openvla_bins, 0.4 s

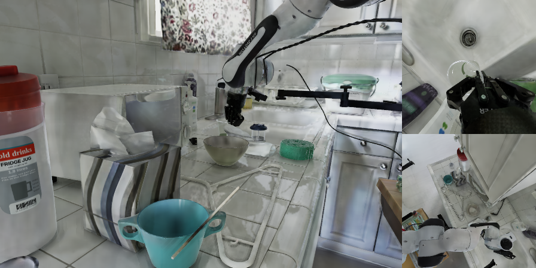R 124 -18 1113, -11 88 46, 34 47 -82, 8. Camera 257, 2 -97 -24

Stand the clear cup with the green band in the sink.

136 159 147 128 129 128 26
